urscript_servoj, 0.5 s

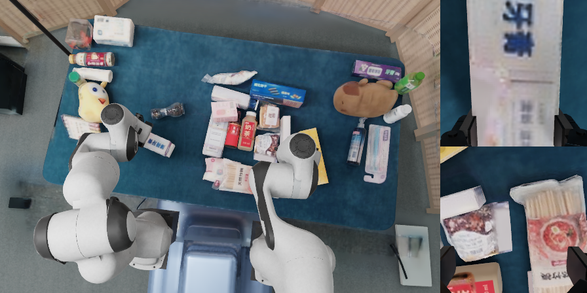R joints 1 -39 7 -165 5 126 60, 310 -210 217, 0 0 -100, -98 20 0, 85. L joints -1 -7 15 -162 5 154 72, 357 338 92, -1 0 -100, -96 29 1, 50. Camera 141 -17 1507, 15 2 -99, 12 -99 0
servoj([0.0195, -0.6747, 0.1195, -2.8801, 0.0903, 2.2062, 1.0474]) # right
rq_move(1) # right
servoj([-0.0100, -0.1297, 0.2660, -2.8236, 0.0871, 2.6901, 1.2610]) # left
rq_move(105) # left

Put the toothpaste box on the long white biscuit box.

rq_move(0) # right
servoj([-0.0180, -0.1148, 0.2714, -2.8215, 0.0684, 2.7095, 1.2765]) # left
rq_move(224) # left
